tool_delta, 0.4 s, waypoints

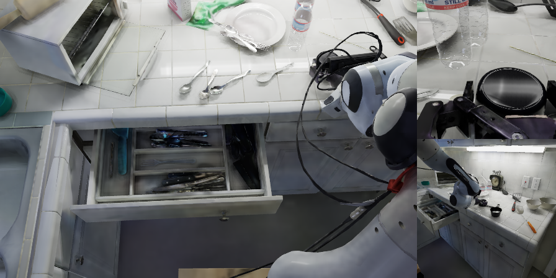R 369 920 752, -14 36 92, 99 0 14, 83. Camera 1165, -1 89 46, 100 1 0

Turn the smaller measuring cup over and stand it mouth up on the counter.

R497502503499500500456
